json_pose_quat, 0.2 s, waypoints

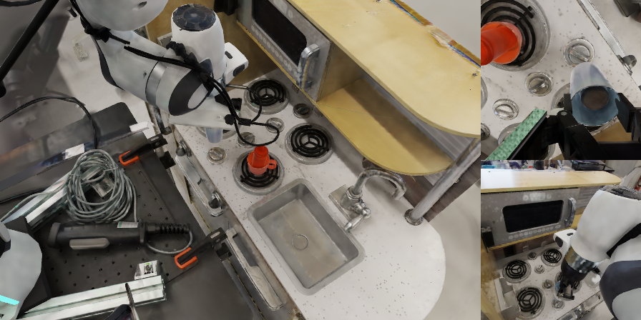R 491 150 144, 8 10 -99, -81 59 0, 48. Camera 266 -373 883, 26 46 -85, 87 -50 0
{"arm": {"position": [0.491, 0.150, 0.144], "rotation": [0.059, -0.451, 0.890, 0.028], "gripper": 0.048}}

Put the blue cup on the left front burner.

{"arm": {"position": [0.515, 0.186, 0.132], "rotation": [0.060, -0.514, 0.855, 0.035], "gripper": 0.008}}
